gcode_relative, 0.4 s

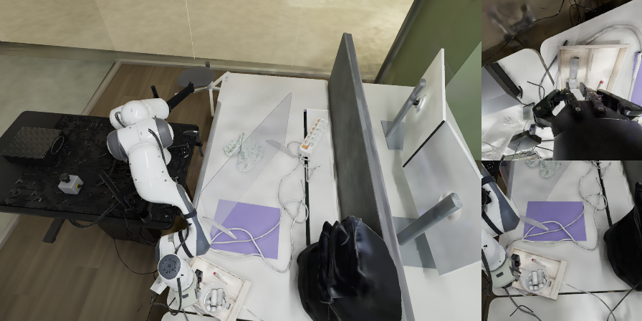R 643 345 78, 3 10 -99, -94 35 1, 31. Camera 823 548 1266, -58 -6 -81, -11 99 0

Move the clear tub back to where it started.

G91 G1 X-18.6 Y59.6 Z38.6 A-4.2 B-1.6 C0.9 S27.0
